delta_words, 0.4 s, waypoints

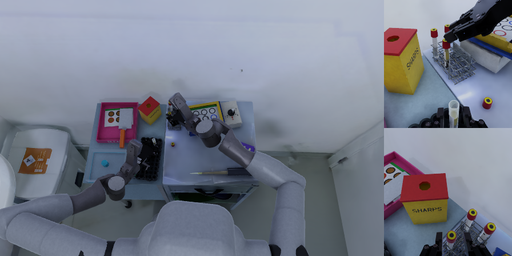R -86 1029 521, -57 57 59, 72 0 70, 29. L -159 1087 412, 48 34 81, 86 0 -51, 27. Camera 1134, 0 92 40, 100 0 0

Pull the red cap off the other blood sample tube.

R left 11 down 20 away 10 tipnear 1 close 29 L right 0 tipaway 0 open 3
